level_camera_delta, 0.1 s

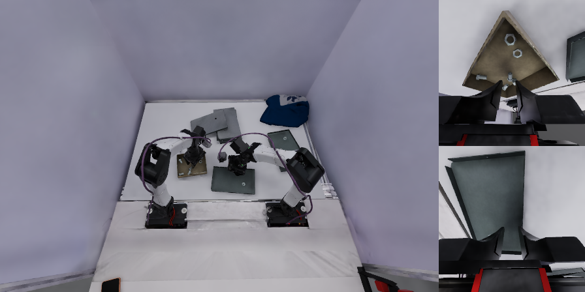R 98 935 374, -40 92 -3, 11 8 99, 36. L -159 926 414, -1 100 1, 80 1 -60, 34. Camera 969, 0 87 50, 100 0 0

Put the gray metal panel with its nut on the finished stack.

R482482522510498508501 L498503494497498500499
